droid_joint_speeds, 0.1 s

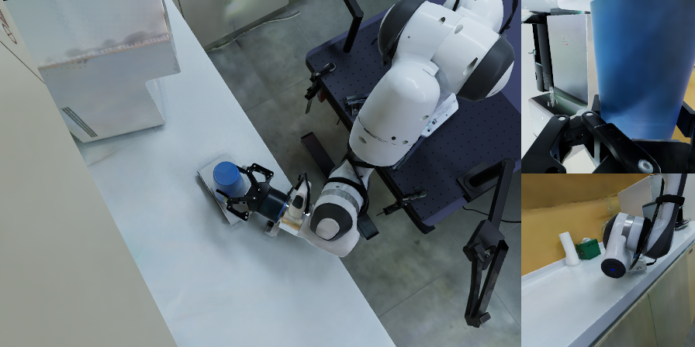R joints 9 27 13 -126 -103 89 151, 610 -43 112, 51 -86 1, 86 51 0, 72. Camera 674 239 1082, -14 -25 -96, -86 50 0

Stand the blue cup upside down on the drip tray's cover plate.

[0.00, -0.01, 0.00, -0.01, 0.00, 0.01, 0.00, 0.64]
